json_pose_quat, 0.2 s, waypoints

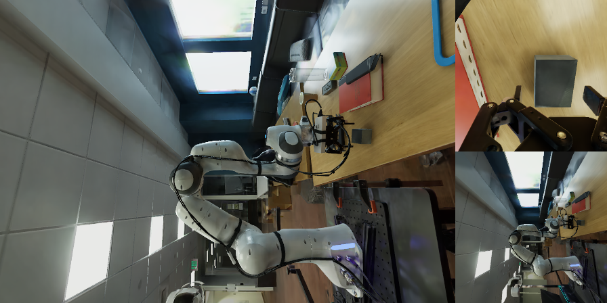R 411 50 51, 0 1 -100, -95 30 0, 86. Camera 193 -828 516, 18 98 4, 0 4 -100
{"arm": {"position": [0.411, 0.050, 0.051], "rotation": [0.003, -0.592, 0.806, 0.001], "gripper": 0.086}}

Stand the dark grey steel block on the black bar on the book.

{"arm": {"position": [0.410, 0.050, 0.031], "rotation": [0.001, -0.602, 0.798, 0.000]}}
